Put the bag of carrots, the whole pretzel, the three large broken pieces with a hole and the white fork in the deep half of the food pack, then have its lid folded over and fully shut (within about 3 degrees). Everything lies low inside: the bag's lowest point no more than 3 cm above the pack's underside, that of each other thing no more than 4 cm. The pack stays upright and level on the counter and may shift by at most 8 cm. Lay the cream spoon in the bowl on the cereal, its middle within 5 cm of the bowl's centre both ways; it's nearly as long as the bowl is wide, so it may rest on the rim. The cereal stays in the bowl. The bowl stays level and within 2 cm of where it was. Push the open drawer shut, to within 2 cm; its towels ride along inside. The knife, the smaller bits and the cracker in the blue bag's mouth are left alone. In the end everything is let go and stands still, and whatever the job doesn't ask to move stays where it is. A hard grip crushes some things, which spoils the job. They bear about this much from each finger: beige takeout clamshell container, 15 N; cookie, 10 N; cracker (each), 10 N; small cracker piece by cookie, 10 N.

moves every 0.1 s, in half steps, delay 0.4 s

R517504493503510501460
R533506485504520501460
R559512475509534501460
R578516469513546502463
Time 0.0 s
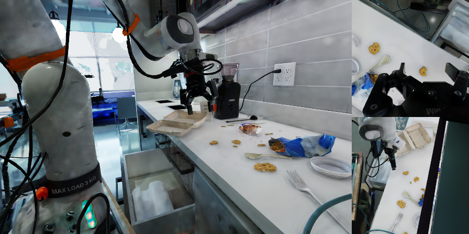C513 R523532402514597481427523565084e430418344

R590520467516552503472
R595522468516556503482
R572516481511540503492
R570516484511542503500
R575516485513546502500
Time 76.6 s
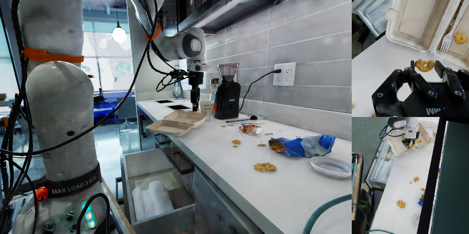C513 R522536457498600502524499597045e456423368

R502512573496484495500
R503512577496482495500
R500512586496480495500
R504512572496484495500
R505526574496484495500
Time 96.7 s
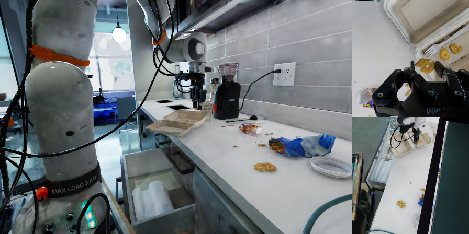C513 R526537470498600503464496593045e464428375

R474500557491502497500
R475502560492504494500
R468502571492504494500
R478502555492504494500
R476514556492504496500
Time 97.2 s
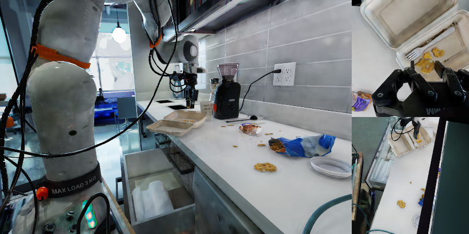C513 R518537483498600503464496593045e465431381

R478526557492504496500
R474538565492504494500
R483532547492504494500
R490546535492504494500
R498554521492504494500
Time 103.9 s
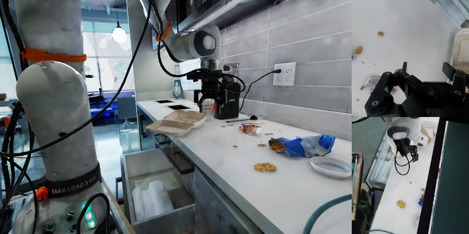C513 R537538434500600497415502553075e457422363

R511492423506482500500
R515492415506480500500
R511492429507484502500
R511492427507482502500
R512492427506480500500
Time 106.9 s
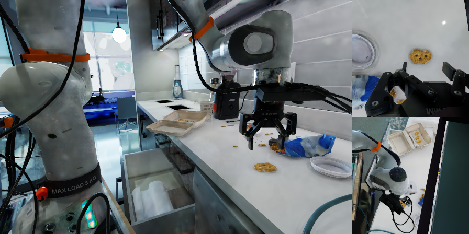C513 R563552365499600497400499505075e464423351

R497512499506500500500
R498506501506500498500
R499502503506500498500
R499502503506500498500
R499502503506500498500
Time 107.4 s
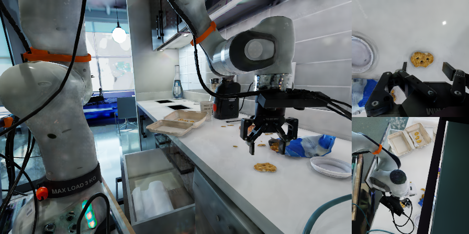C513 R563555364499600497400499505075e466424351

hold
hold
hold
hold
R498498501
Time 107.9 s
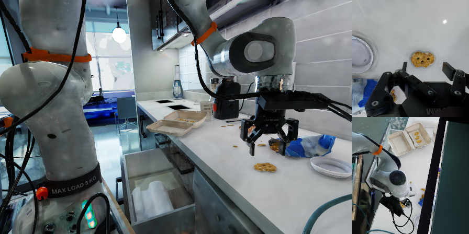C513 R563555364500600499400500505075e466424351

R498496501
R498496501
R498496501
R498510501
R497522499500498500500
R497532499
R497532499
R502532499
R504530499
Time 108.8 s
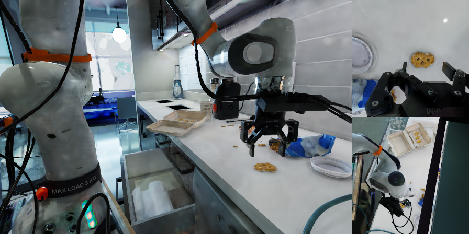C513 R563556364500600500400500505075e466424351

R506528500
R506528500
R506528500
R506528500
R506524500
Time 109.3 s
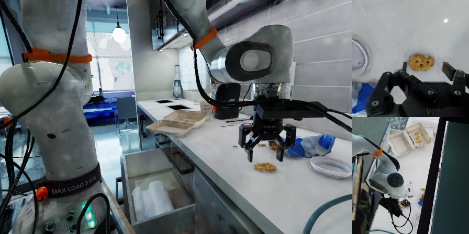C513 R562560364500600500400500504075e468425352

R504518501
R505514503
R505510503
R505510503
R505510503
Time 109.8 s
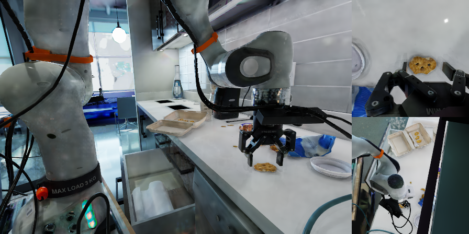C513 R562563363500600500400500504075e470425352

R505508503
R505506503
R507504502
R507500502
R506498500
R504498501
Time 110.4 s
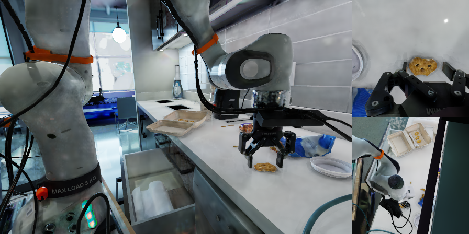C513 R562564363500600500400500504075e470426352

hold
hold
hold
hold
hold
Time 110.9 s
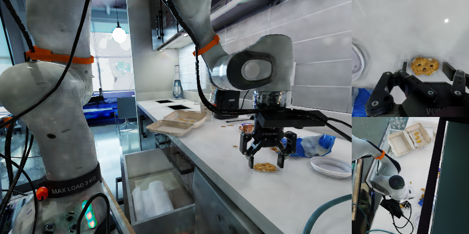C513 R563565364500600500400500504075e471426352

hold
hold
hold
hold
R496500499501498502486
R497500499501498502486
R497498499500500500488
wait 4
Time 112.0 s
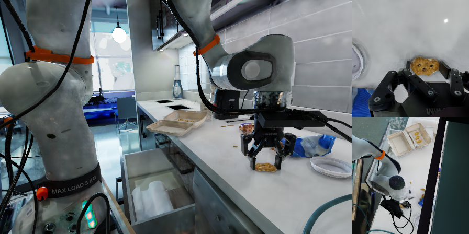C513 R563565364500600500400500504061e471426352

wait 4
R500482500
R500464500
R500444500
R498428501
R497442499
R495462497
R495482497
R494496495
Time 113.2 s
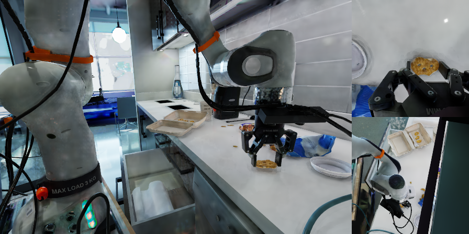C513 R563561364500600500400500504061e470425352

R494500495
R496500495
R496500495
R499500496
R499498496
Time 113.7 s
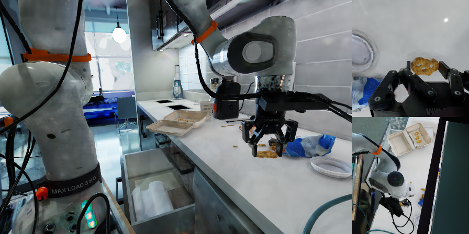C513 R563555364500600501400500504061e466424351

hold
hold
hold
hold
R497470505
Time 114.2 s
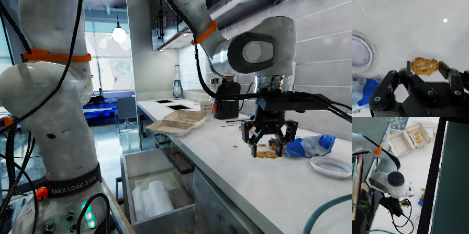C513 R563555364500600500400500504061e465424351

R495440512
R488408542
R482384569
R477406591
R473436599
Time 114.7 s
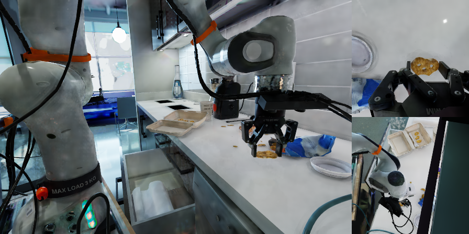C513 R563554364500600500400500504061e464423351

R473468599
R481490573
R483500572
R482504575
R479504586
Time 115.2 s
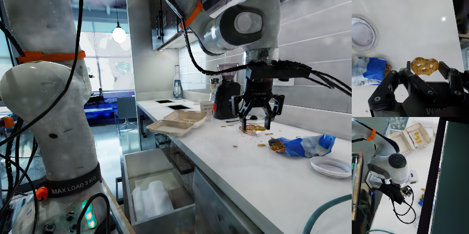C513 R558538376500600500400500504061e454420351

R484504574
R483504579
R484504583
R483504591
R489504579
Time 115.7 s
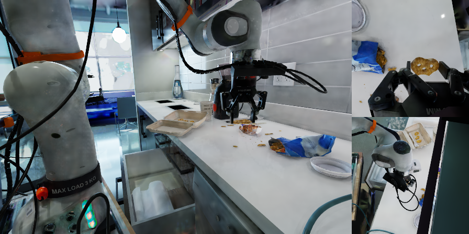C513 R554537390500600500400500504061e452420352

R491504583
R490506587
R489508598
R493510584
R492510587
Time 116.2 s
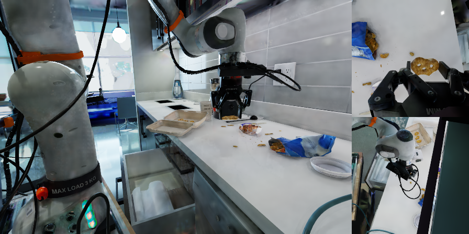C513 R548536404501600500400501504061e452420355

R492510588
R490510600
R494510586
R490512589
R492512593
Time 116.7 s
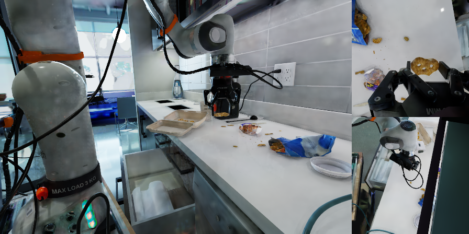C513 R544536418501600500400501504061e453421357

R488510602
R492510587
R489512592
R490512593
R486512603
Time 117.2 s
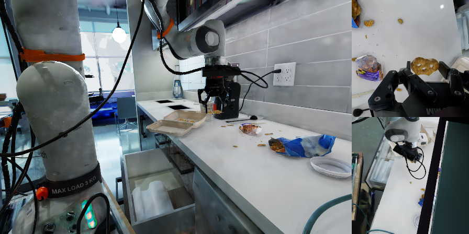C513 R540536432501600500400501504061e456422361

R490512589
R487514592
R488514596
R485514605
R489514592
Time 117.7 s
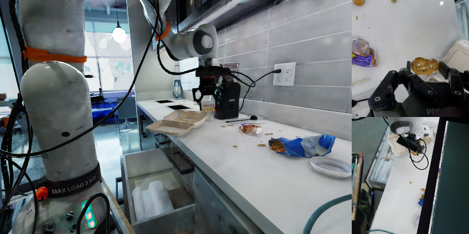C513 R536535446502600500400502504061e459424366

R488514594
R487516597
R483514606
R487516592
R485526593
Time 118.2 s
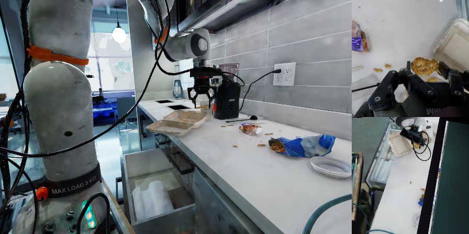C513 R531535461502600500400502504061e462427372

R486538595
R484546602
R487542586
R491562572
R497572556
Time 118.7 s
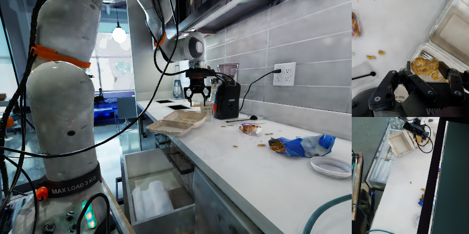C513 R527536475502600500400502504061e466431379

R500580546
R503572543
R504566539
R503556537
R504550532
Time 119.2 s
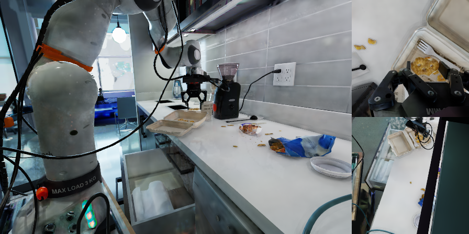C513 R524543485501600498400501504061e470437386

R503544530
R505536528
R504534526
R505534523
R505536522
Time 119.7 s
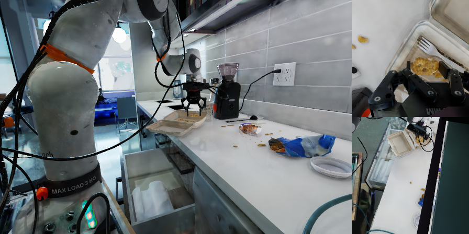C513 R524552487500600498400500504061e473441390

R505538522
R505534522
R506528519
R506524519
R506520519
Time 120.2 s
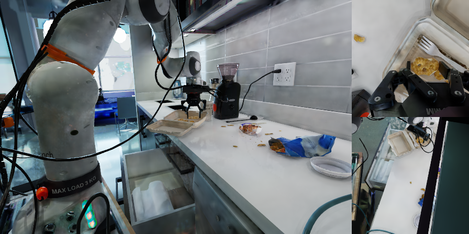C513 R524555488500600498400500504061e473442391

R506520519504500501508
R506520519504500501508
R505518515503500501506
R504514511
R501506508
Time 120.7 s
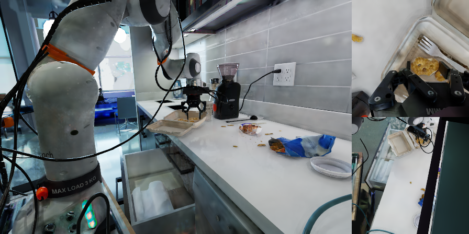C513 R524556489500600498400500504061e474443391

R500500506
R499496503
R497496499
R497496497
R496498495
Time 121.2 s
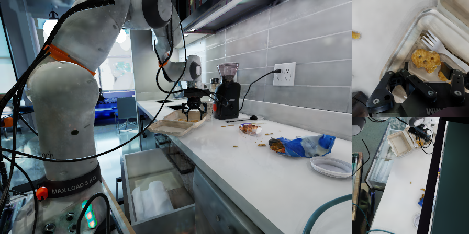C513 R524559491500600499400500504069e475445393

R496498495
R496498495
R496498495
R496498495
R496498495
R496498495
R496498495
R496498495
R498498494
R498498494
